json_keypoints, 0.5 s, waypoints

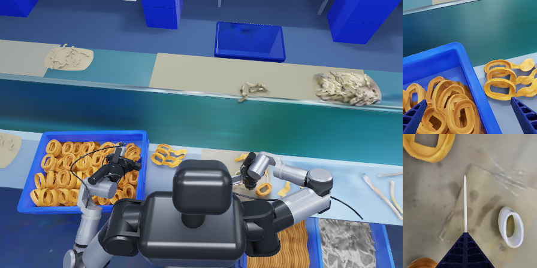R 267 -269 37, -4 15 -99, 96 27 0, 1. L 346 324 218, 79 -20 -58, -28 -96 -5, 103. Camera -83 -14 1275, 47 -1 -88, 1 -100 2
{"right": {"points": [271.7, -287.0, 155.4, 256.7, -272.3, 36.8, 277.0, -266.7, 36.8]}, "left": {"points": [252.2, 348.1, 288.3, 329.1, 264.8, 215.2, 363.9, 383.0, 221.1]}}

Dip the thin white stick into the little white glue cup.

{"right": {"points": [305.6, -256.5, 208.7, 307.9, -285.2, 91.8, 326.5, -278.0, 92.1]}}
